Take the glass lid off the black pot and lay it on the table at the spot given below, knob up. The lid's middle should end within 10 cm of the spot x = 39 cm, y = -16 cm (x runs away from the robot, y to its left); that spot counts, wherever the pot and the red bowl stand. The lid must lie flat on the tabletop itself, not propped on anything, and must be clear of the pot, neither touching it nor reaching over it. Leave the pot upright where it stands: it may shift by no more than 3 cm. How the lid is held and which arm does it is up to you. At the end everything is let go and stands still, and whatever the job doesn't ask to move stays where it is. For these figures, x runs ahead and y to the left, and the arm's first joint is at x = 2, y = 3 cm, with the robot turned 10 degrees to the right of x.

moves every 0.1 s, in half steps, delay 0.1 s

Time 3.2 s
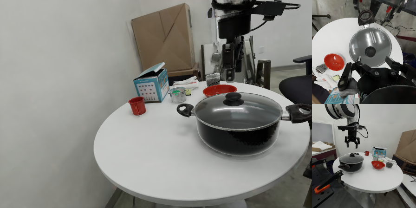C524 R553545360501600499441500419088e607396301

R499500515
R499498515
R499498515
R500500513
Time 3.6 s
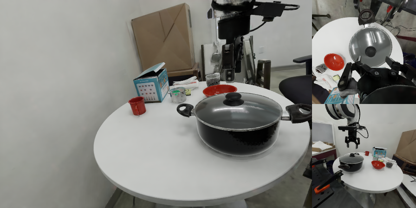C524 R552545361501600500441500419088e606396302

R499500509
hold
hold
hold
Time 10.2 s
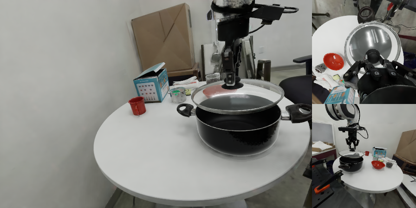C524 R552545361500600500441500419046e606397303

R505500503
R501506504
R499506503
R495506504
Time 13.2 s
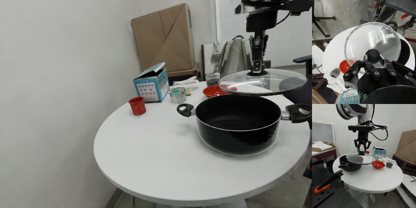C524 R581546378500600500441500419046e613396306

R588492536
R587494538
R586494543
R584498543
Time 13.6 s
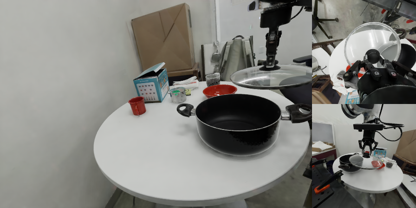C524 R594546384500600500441500419046e615396307

R579520541
R572542539
R565556535
R545576527
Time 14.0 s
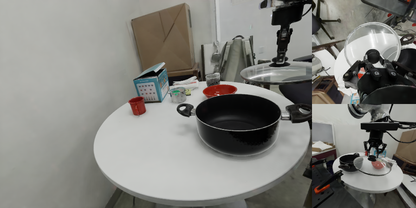C524 R606547389499600501441500419046e617398311

R527592518
R512600511
R499606503
R493606498
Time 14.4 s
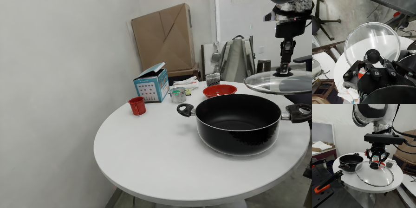C524 R611559391499600501441500420046e615403323

R490598497
R493574498
R496562499
R496550501
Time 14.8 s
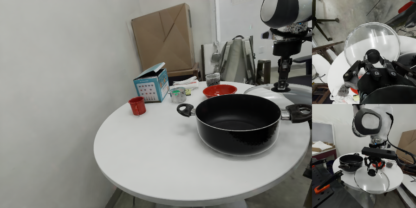C524 R610573390500600500441500419046e613411334

R498542501
R498538501
R500532500
R500524500
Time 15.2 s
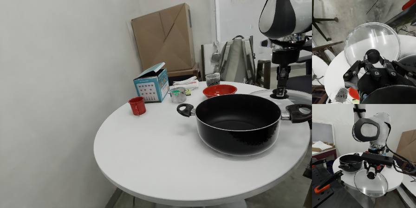C524 R609579390500600500441500419046e612416339

R499520498
R499518498
R499520498
R499520498
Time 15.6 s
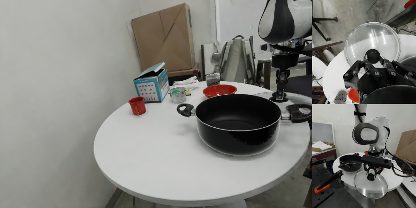C524 R609582390500600500441500419046e612419341

R501516497
R501510497
R501506497
hold
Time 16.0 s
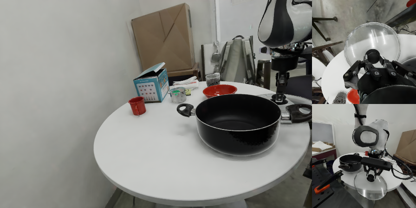C524 R609584391500600500441500419046e612420343

R501502496
R501502496
R501502496
R501502496
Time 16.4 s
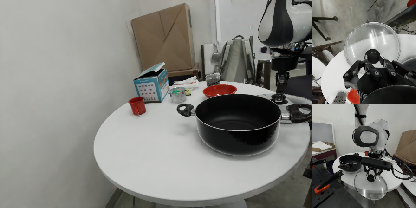C524 R609584391500600500441500419046e613421343

R501502496
R501502496
R501502496
R501502496
R501502496
R501502496
R501502496497500499530
R501502496497500499530
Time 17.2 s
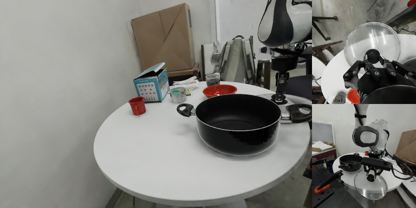C524 R609584391499600501442500419046e613421343

R501502496497500499530
R501500496499500498521
R501500497499500498512
hold
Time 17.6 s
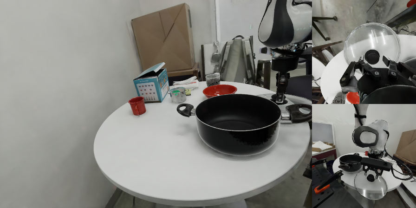C524 R609585390500600500442500419074e613421343

hold
hold
hold
hold
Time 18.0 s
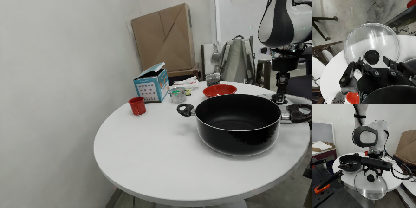C524 R609585390500600500442500418076e612421343

hold
hold
hold
R498478501499502503513
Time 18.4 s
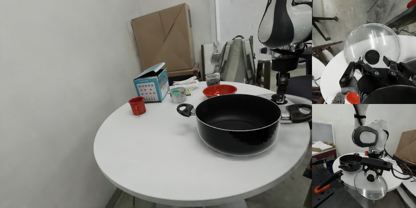C524 R610585390500600500442500418076e612420343

R498458501499502503513
R498422501499502503509
R499392496
R497372492
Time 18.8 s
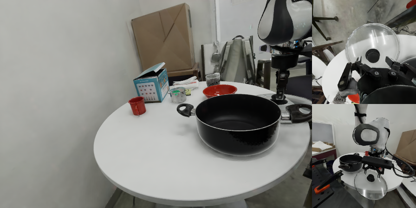C524 R610581391500600500442500419088e612418340

R496364487
R496380482
R497398480
R502434480
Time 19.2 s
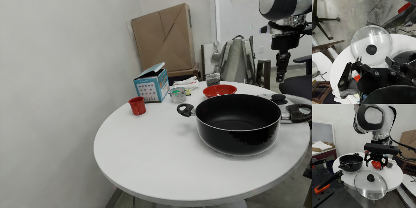C524 R609565393499600501442500419088e613408329

R502462482
R503480484
R502490489
R503492490
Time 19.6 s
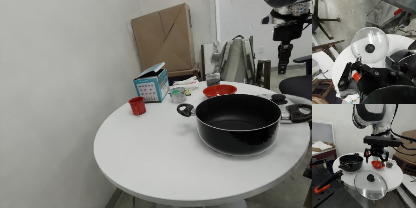C524 R609559391499600501442500419088e614403323

R502492493
R503492495
R501492496
R501494497
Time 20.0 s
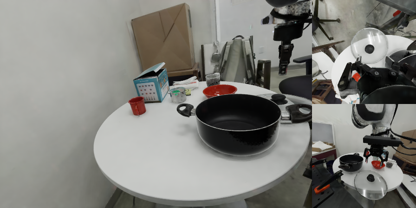C524 R609559390499600500442499419088e614403322

R501496497
hold
hold
hold
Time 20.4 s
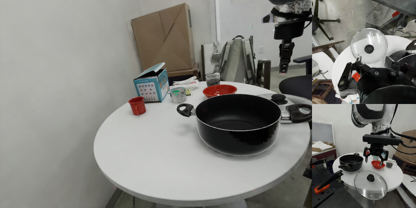C524 R609558390499600500442499419088e615403321

hold
hold
hold
hold
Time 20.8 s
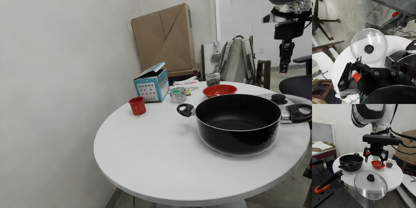C524 R609558390499600500442499419088e615402321

hold
hold
hold
hold
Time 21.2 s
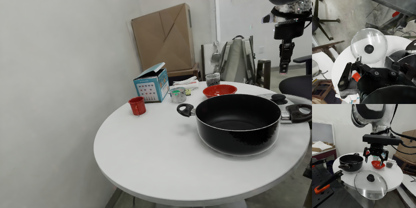C524 R609558390499600500442499419088e615402321

hold
hold
hold
hold
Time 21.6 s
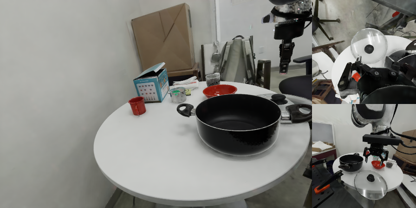C524 R609558390499600500442499419088e615402321

done
